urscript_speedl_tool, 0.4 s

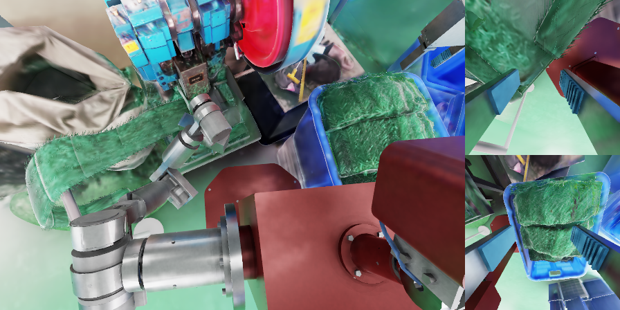R 509 454 366, 2 100 -1, 99 -2 10, 74. L -55 743 215, -2 100 -5, 91 0 -42, 53. Camera 804, 5 97 25, 100 -5 0

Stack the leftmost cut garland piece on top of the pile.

speedl(in_tool([0.000, 0.000, 0.000, 0.00, 0.00, 0.00]), a=5) # right
rq_move(0) # right
speedl(in_tool([-0.007, -0.018, 0.005, -0.02, 0.00, -0.12]), a=5) # left
rq_move(74) # left
